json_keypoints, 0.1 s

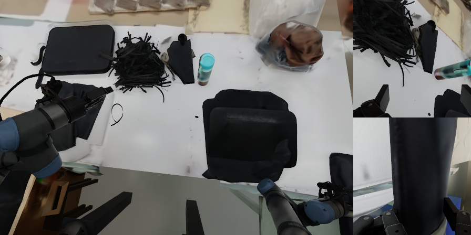R 323 -960 48, 5 -84 -54, 2 -54 84, 57. L 660 123 316, 66 -38 -64, 23 -72 66, 88. Camera 467 -195 870, 22 7 -97, 11 -99 -4
{"right": {"points": [317.5, -859.6, 113.3, 322.1, -939.5, 15.9, 324.0, -981.1, 80.5]}, "left": {"points": [580.6, 168.6, 393.4, 672.7, 84.5, 351.6, 647.9, 161.4, 280.6]}}

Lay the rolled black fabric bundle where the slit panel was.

{"right": {"points": [317.5, -859.6, 125.9, 322.5, -950.4, 45.5, 323.5, -970.3, 76.5]}, "left": {"points": [580.4, 168.2, 393.4, 672.6, 84.3, 351.6, 647.8, 161.2, 280.6]}}
